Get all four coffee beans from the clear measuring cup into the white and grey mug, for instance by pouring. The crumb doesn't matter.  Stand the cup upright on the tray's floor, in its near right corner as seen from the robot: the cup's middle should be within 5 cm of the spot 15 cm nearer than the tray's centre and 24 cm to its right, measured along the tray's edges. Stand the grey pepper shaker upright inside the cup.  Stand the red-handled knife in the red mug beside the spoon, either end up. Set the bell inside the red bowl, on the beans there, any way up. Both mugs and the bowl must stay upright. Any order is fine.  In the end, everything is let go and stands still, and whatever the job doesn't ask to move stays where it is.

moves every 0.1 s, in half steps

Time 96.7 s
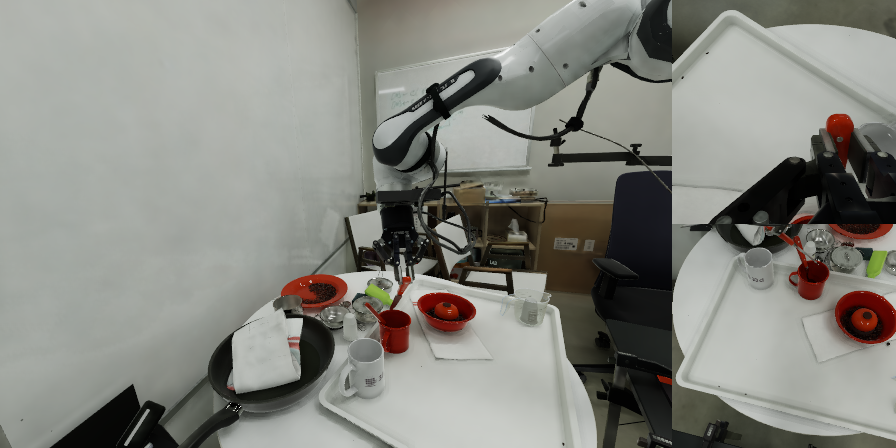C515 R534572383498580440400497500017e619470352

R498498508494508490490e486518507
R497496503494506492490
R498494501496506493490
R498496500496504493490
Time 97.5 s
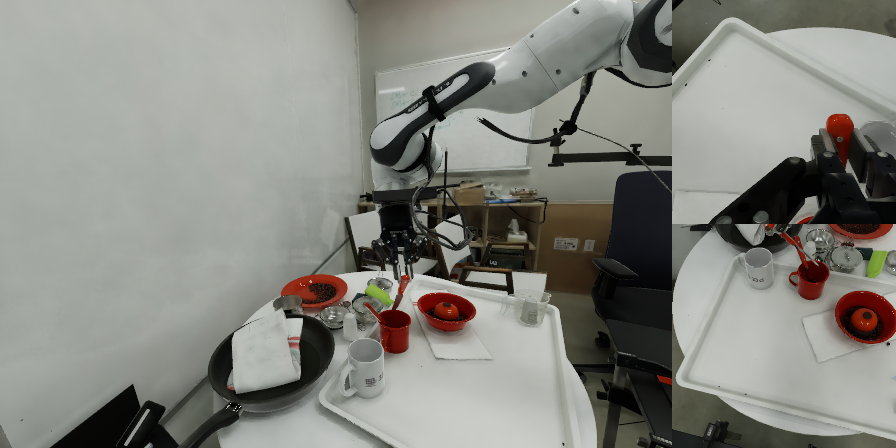C515 R534571384499579438400501502017e618472353

hold
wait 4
R501502502
R503508505
R505524514
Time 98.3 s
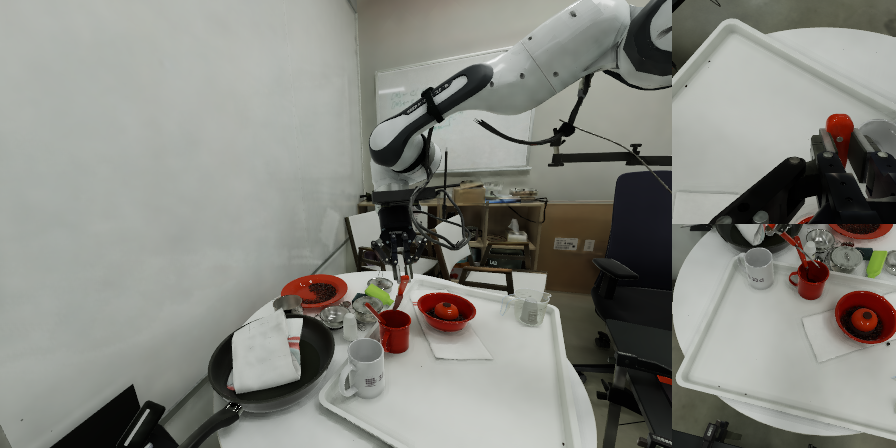C515 R533572384499578438400502503017e617473353

R505540520
R504560517
R500576515
R497562512
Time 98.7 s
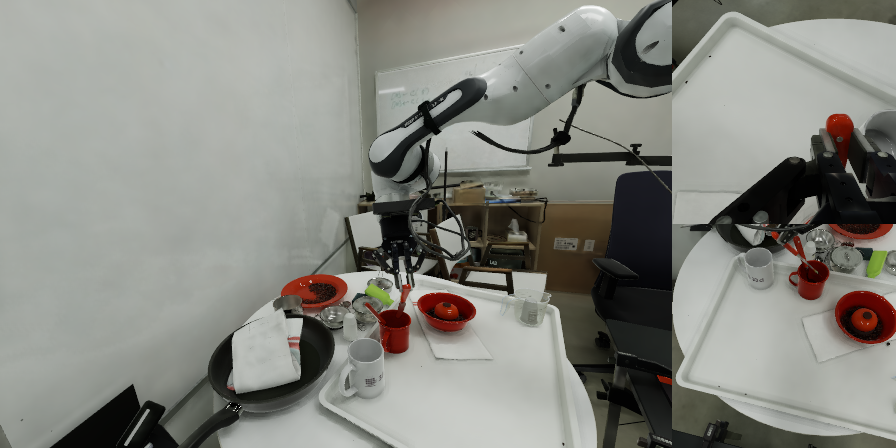C515 R535578385500578437400504505017e616475355

R496560509503496505490
R494554509502496507490
R494548509504496507490
R494546509504496507490
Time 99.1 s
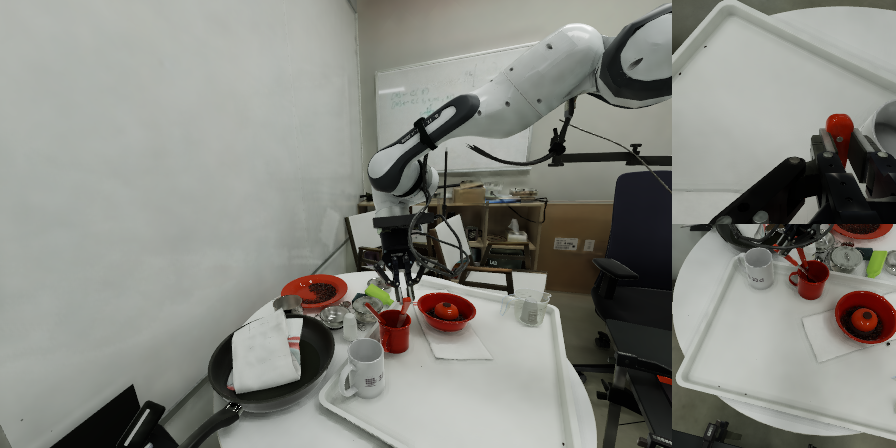C515 R535587386501578437400505505017e614479357

R492540506504496507490
R493534504502496507490
R493526504502496507490
R493522504502496507490
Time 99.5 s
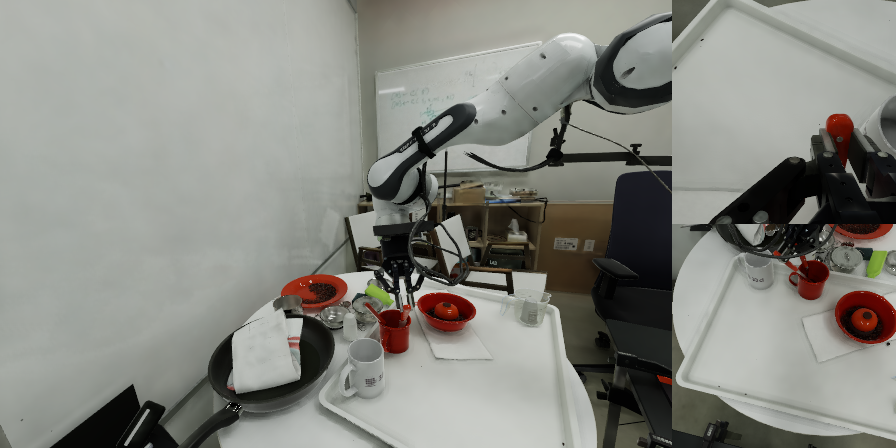C515 R535590386501578437400505505017e613481357

R493522504502496507490
R493524504504496507490
R493522504504496507490
R493522504502496507490
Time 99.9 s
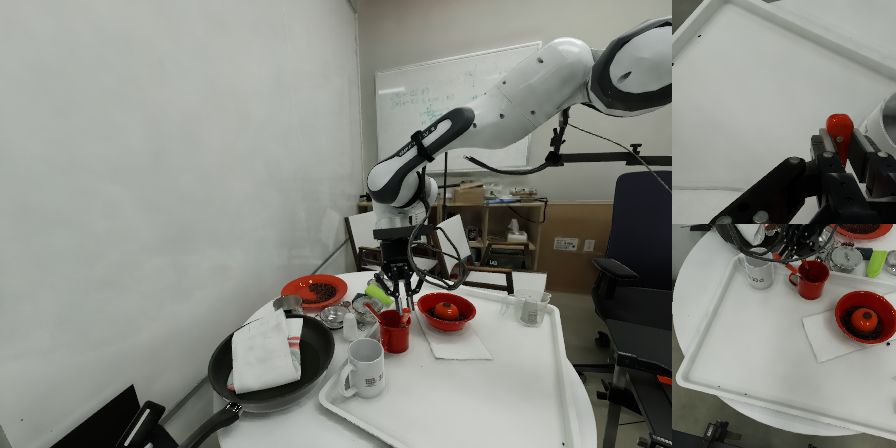C515 R535593386501578437400505505017e612482358

R493516502502496507490
R493512502502496507490
R493510502502496507490
R495510503502496507490
